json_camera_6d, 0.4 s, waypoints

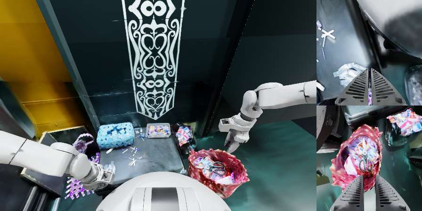R 392 238 717, 0 78 62, 13 -62 77, 33. L -279 410 680, 3 65 76, -14 76 -64, 4. Base. Camera 971, 0 -78 -62
{"right": {"position": [0.392, 0.238, 0.717], "rotation": [-0.991, -0.082, 0.102, 0.131, -0.619, 0.774], "gripper": 0.033}, "left": {"position": [-0.279, 0.410, 0.680], "rotation": [0.990, 0.089, -0.112, -0.141, 0.756, -0.640], "gripper": 0.004}, "base": [0.000, 0.000, 0.000]}

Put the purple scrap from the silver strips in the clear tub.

{"right": {"position": [0.391, 0.238, 0.717], "rotation": [-0.991, -0.084, 0.101, 0.132, -0.619, 0.774], "gripper": 0.036}, "left": {"position": [-0.279, 0.411, 0.678], "rotation": [0.990, 0.089, -0.113, -0.140, 0.754, -0.641], "gripper": 0.002}, "base": [0.000, 0.000, 0.000]}
